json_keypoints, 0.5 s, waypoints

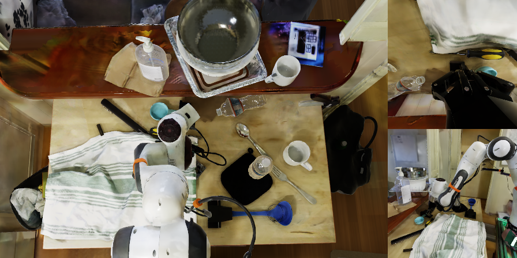R 647 84 32, 32 1 -95, -2 100 0, 12. Camera 283 -32 1445, 24 4 -97, 14 -99 0
{"arm": {"points": [608.5, 83.1, 145.9, 647.0, 68.0, 32.2, 646.2, 100.1, 32.2]}}

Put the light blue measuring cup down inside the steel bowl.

{"arm": {"points": [548.5, 73.8, 210.5, 585.6, 64.6, 96.3, 585.1, 84.6, 96.3]}}
